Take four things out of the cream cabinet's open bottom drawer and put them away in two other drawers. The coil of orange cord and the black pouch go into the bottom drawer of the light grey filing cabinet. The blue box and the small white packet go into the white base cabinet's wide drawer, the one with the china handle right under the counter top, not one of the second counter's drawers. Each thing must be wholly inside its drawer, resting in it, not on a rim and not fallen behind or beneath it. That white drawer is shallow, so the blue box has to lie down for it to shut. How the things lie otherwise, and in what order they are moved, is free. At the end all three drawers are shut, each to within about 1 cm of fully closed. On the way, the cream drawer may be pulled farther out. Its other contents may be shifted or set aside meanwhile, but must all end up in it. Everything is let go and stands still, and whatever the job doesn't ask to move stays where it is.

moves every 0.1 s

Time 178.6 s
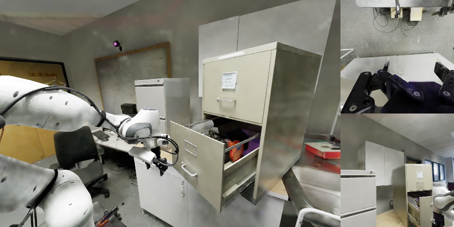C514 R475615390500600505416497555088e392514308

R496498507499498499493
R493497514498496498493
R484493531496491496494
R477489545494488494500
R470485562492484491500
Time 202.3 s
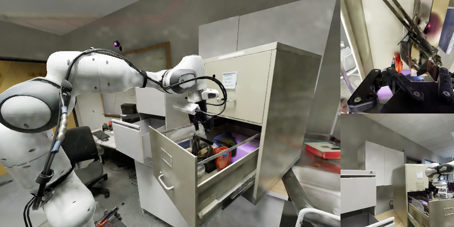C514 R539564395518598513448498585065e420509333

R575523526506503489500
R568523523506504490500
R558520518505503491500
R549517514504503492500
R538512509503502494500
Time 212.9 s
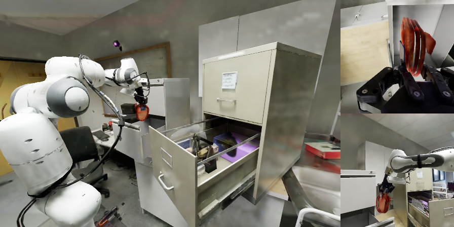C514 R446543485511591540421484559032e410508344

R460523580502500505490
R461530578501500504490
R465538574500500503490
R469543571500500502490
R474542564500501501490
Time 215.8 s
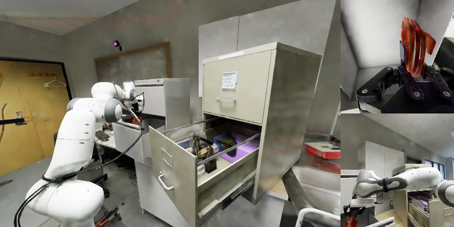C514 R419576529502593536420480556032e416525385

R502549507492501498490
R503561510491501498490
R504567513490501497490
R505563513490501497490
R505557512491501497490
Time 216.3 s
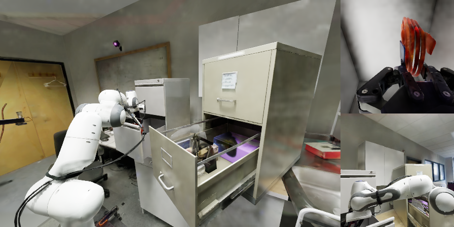C514 R420600531505597523419490559032e416534395

R504544511494501498490
R503534509496501498490
R503526506497501498490
R502522503
R501518502
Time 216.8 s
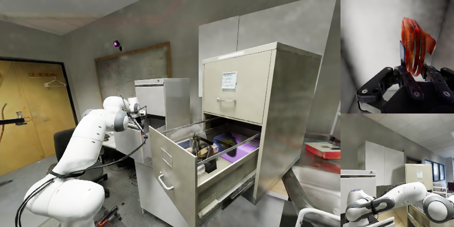C514 R421613533506598518420494560032e416542401

R501516501
R502510502
R502505502
R502503502
R502503502
R502503502
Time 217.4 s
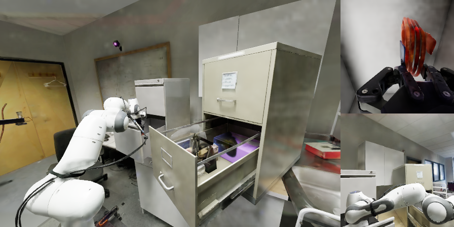C514 R421616533506598517420495560032e416543402

R502503502
R502503502
R501503501
R500503500
R500503499
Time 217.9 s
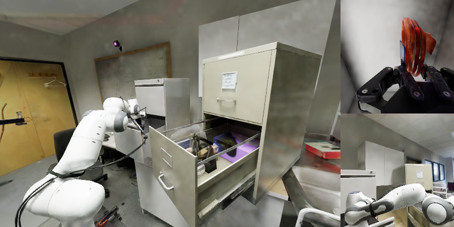C514 R421616534508598518420495560032e416543402

R500503498
R500503498
R500503498
R499503497
R499502497
R499502497
R499502497
R500502498
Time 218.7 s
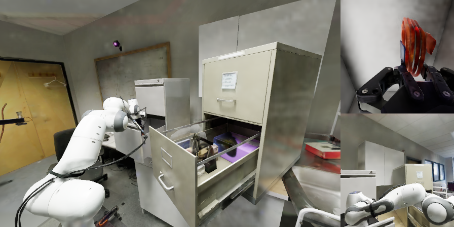C514 R421617534508598518420495560032e416543402

R500502498
R500502498
R500502498
R500502498500500501529
R500502498500500501529
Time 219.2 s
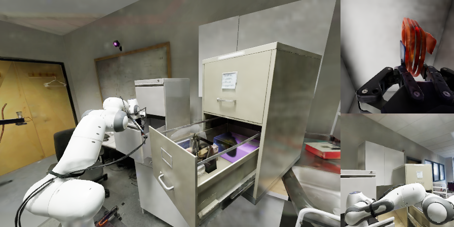C514 R421617534508598519420495560032e416543402

R500501498500500501529
R500497501500500500521
R499484502502500501512
R497474501503499501500
R494456498505499502500
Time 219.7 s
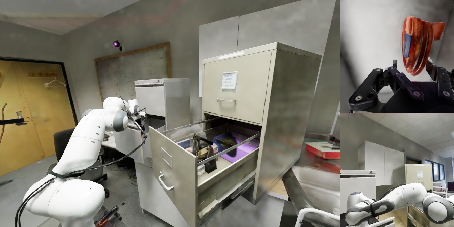C514 R421616533508598519420495560061e416541400

R492442494506499504500
R492431489506498505500
R494426485505497506500
R500424479504494508482
R506423474503492509482
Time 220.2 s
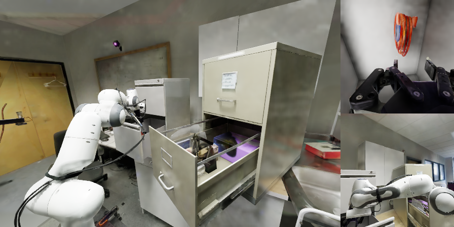C514 R421591532501596528421484559053e417532393

R515425469502490511485
R522428467501489512494
R529436461501490511500
R534443457500491509500
R540454449500493507500
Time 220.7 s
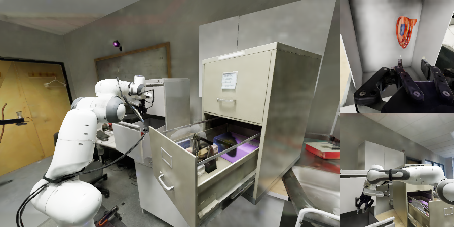C514 R433566519487594531420472553042e422524382

R544463441500495505500
R547475433499497502500
R549483426498499500500
R549488422498500498500
R549491421498501498500
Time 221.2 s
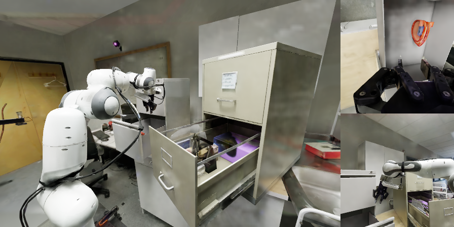C514 R455558498486594531422471555042e423515366

R548492421498501498500
R548492421499501498500
R547491423499501498500
R547491424499500498500
R547490426499500498500
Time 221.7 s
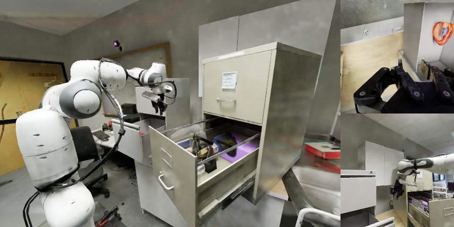C514 R478555470492595530425474561042e419510351

R547490428499500498500
R547489430499501498500
R548489432499501498500
R549490433499502498500
R552491434499503497500
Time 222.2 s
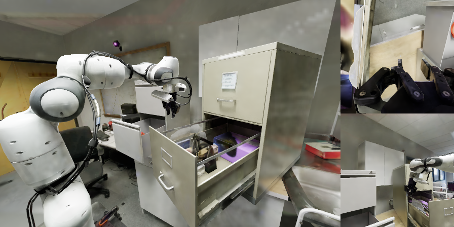C514 R498553446496595530429476566042e417508342

R554494435498505497500
R556496437497507497500
R559499439496511498500
R562502441495514498500
R563506448494516498500
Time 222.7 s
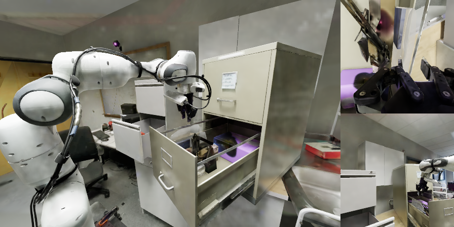C514 R522553418503595530442477578042e418508338

R564509455494517498500
R562516468496516499500
R560523478497514500500
R554533489499509501500
R549540498501505502500
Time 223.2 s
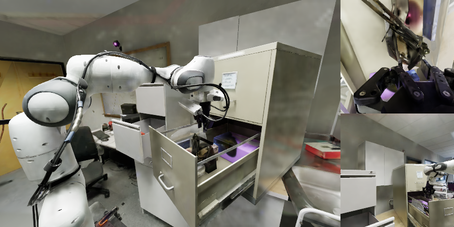C514 R540564404506596526459478589042e425510340

R541538506503502503500
R535535510503499502500
R527525510503497501500
R522515510503496500500
R516504509502496499500
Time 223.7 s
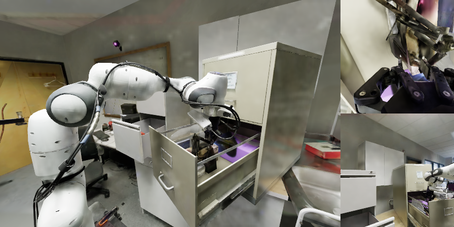C514 R548578404502596529464474589042e433512345

R513496509501496498500
R511492509501496497500
R510491509501496497500
R510491509501496498500
R509492509500496498500
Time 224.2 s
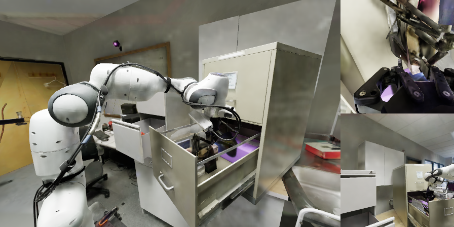C514 R550578404503595530463473589042e434512345

R508493508500497498500
R506497506
R503499505
R500500503
R498500501
